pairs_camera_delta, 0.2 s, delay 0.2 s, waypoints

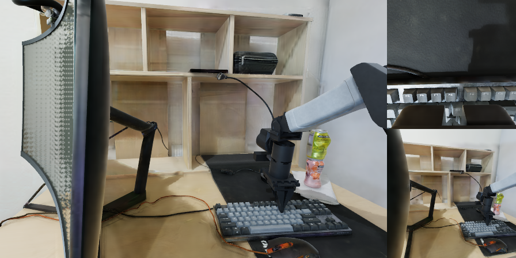R 263 237 556, -1 95 31, 100 -1 6, 0. Camera 369, 1 -99 -16

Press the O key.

position x=-1 y=+7 z=-1 rotation rx=-0.1 ry=-1.3 rz=+0.2
